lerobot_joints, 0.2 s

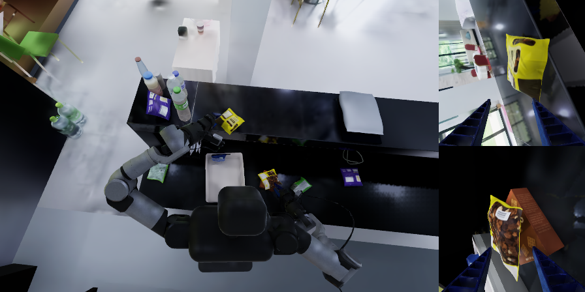R joints 51 -66 5 -118 -24 -19 19, 231 -331 76, 82 29 -50, -47 -17 -87, 57. L joints -112 82 -74 -109 -82 -39 -21, 500 46 489, 59 -63 -50, -35 36 -86, 61. Camera 54 54 1281, 36 -2 -93, -1 -100 1
{"right_j1.pos": 50.6, "right_j2.pos": -65.6, "right_j3.pos": 5.0, "right_j4.pos": -117.9, "right_j5.pos": -23.5, "right_j6.pos": -18.9, "right_j7.pos": 19.1, "right_grip.pos": 55, "left_j1.pos": -111.8, "left_j2.pos": 81.8, "left_j3.pos": -73.7, "left_j4.pos": -108.6, "left_j5.pos": -82.3, "left_j6.pos": -38.9, "left_j7.pos": -20.8, "left_grip.pos": 59}

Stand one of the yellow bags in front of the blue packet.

{"right_j1.pos": 48.2, "right_j2.pos": -65.3, "right_j3.pos": 5.7, "right_j4.pos": -118.5, "right_j5.pos": -23.9, "right_j6.pos": -16.7, "right_j7.pos": 19.4, "right_grip.pos": 56, "left_j1.pos": -111.8, "left_j2.pos": 81.8, "left_j3.pos": -73.7, "left_j4.pos": -108.6, "left_j5.pos": -82.3, "left_j6.pos": -38.9, "left_j7.pos": -20.8, "left_grip.pos": 59}
